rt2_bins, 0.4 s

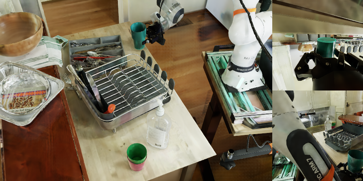R 495 -284 64, 80 60 -6, -60 80 -2, 71. Camera 644 981 1035, -7 -67 -74, -99 11 0

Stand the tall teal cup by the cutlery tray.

0 128 128 119 129 127 128 158
